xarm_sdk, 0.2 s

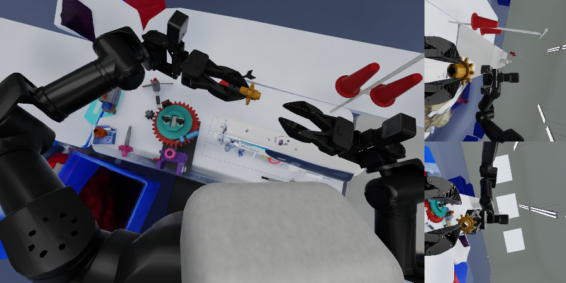R 359 -74 380, 17 98 9, 97 -15 -21, 38. L 400 38 361, -16 -98 -9, -97 14 20, 26. Camera 149 58 863, 20 5 -98, 24 -97 0
right.set_servo_cartesian([359.0, -74.2, 380.1, -66.3, -76.7, -33.2])
right.set_gripper_position(350)
left.set_servo_cartesian([399.8, 37.7, 360.6, 114.4, -77.1, -33.1])
left.set_gripper_position(236)

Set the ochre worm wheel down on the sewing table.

right.set_servo_cartesian([318.8, -97.4, 396.3, -68.3, -76.9, -31.4])
right.set_gripper_position(356)
left.set_servo_cartesian([399.7, 37.7, 360.5, 114.4, -77.0, -33.1])
left.set_gripper_position(108)
